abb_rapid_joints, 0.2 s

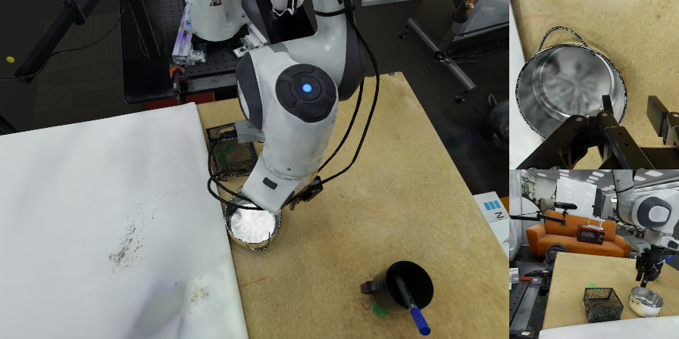R joints 0 30 4 -118 -3 148 8, 588 37 82, 0 0 -100, 6 100 0, 40. Camera 820 -67 701, -46 10 -88, 21 98 0
MoveAbsJ [-0.1,29.6,4.1,-118.0,-2.8,147.7,7.9], vmax, fine, tool0;
g_MoveTo 39.9;

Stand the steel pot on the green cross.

MoveAbsJ [0.0,31.7,3.9,-117.2,-3.0,149.1,8.0], vmax, fine, tool0;
g_MoveTo 40.0;
